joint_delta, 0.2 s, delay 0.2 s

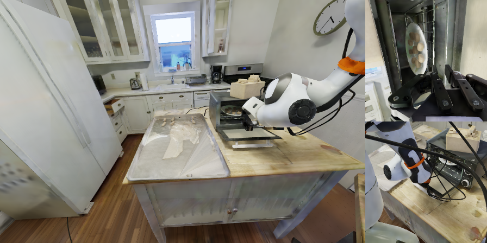R joints -12 11 7 -143 -132 138 70, 549 -128 116, 67 -54 -50, -37 34 -86, 22. Camera 298 483 428, 71 -53 -47, -63 -78 -7

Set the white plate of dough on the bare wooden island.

R487502485523487511475501
